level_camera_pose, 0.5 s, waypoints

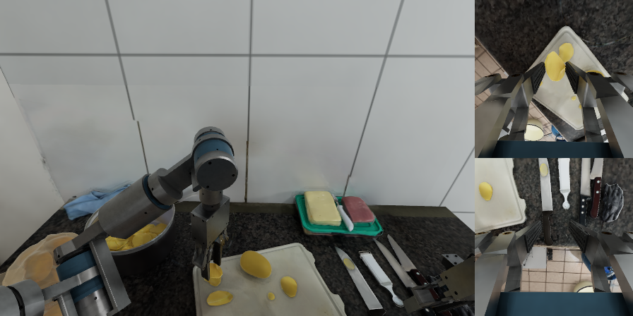R 388 501 253, 0 97 26, 100 -1 2, 52. L -65 527 359, -6 100 3, 52 1 85, 38. Base. Camera 641, 0 50 87, 100 0 0
R597625313500597526600499502052 L484632340494600503552501585038 B500500500

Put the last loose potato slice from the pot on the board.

R597625313500597526600500502054 L505653320500600500555500584021
